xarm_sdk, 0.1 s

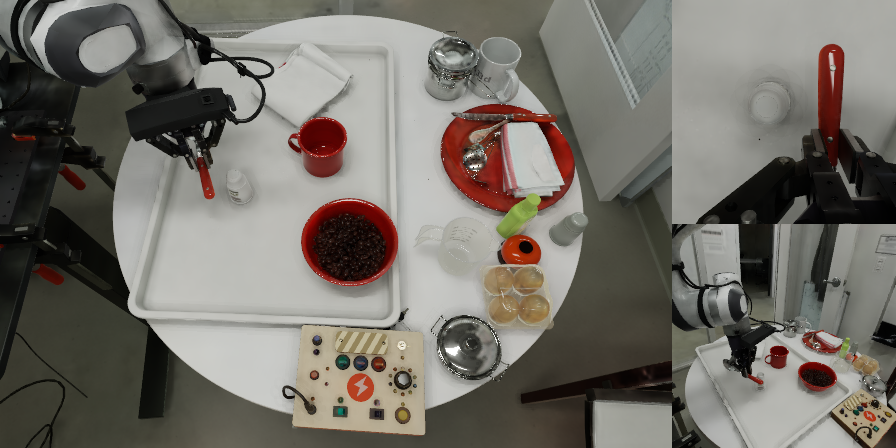R 435 22 103, 6 -20 -98, -97 -26 0, 13. Camera 643 -440 741, 2 45 -89, 100 -7 -1
arm.set_servo_cartesian([434.6, 21.8, 103.4, -179.9, -12.1, -74.8])
arm.set_gripper_position(133)

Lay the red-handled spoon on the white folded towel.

arm.set_servo_cartesian([434.0, 20.0, 108.6, -180.1, -11.9, -74.8])
arm.set_gripper_position(0)
